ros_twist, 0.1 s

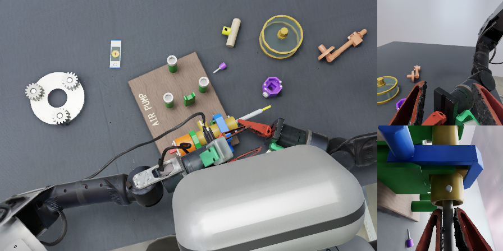R 305 -99 80, 56 83 1, -1 0 100, 9. L 249 -77 202, 17 -99 -1, -99 -17 -1, 42. Camera 166 75 1037, 17 -5 -98, -26 -96 0

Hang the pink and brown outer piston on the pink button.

right_twist: {linear: {x: -0.001, y: -0.003, z: -0.005}, angular: {x: -0.04, y: -0.06, z: -0.04}}
right_gripper: {position: 0.000}
left_twist: {linear: {x: 0.000, y: 0.000, z: 0.000}, angular: {x: 0.00, y: 0.00, z: 0.00}}
left_gripper: {position: 0.042}
